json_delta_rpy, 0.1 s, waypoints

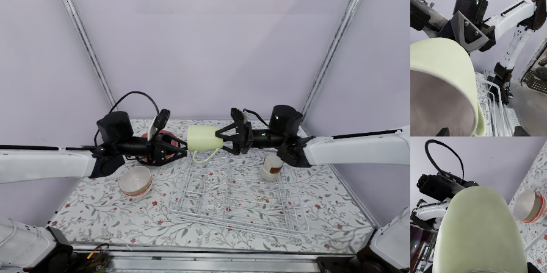R 270 -25 263, 0 100 -2, 40 -2 -92, 69. L 226 78 262, -6 -100 -3, -92 4 40, 52. Camera -93 8 579, 77 2 -64, 2 -100 -1

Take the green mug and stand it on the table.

{"right": {"position": {"x": -0.4, "y": -0.1, "z": -0.1}, "rotation": {"roll": -0.1, "pitch": 0.0, "yaw": -0.6}, "grip": 0.29}, "left": {"position": {"x": 5.3, "y": -14.8, "z": 13.1}, "rotation": {"roll": -0.9, "pitch": -2.5, "yaw": 1.2}, "grip": 0.56}}
